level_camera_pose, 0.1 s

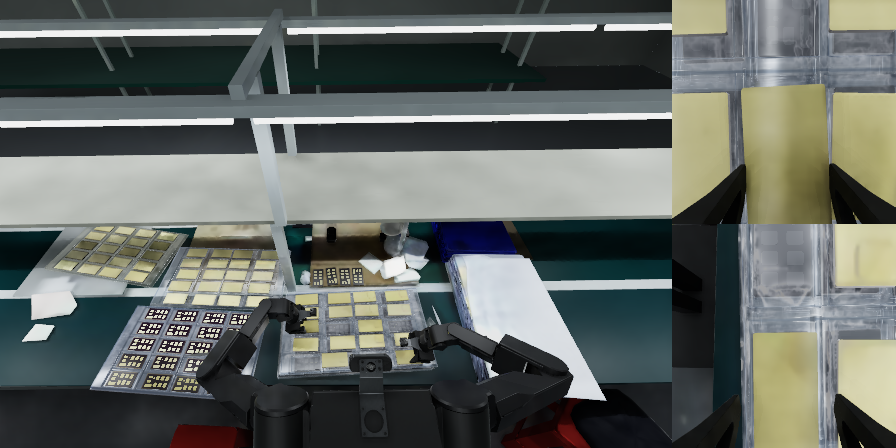R 282 1158 400, -40 91 -1, -4 -1 100, 60. L -141 1165 513, 40 92 2, 4 0 -100, 53. Camera 1256, 0 73 68, 100 1 0
R570789350460591499496499600060 L465791378540592502504500400053

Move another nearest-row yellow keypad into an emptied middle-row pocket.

R572792350460592500497499600059 L465793378541591503505501400046
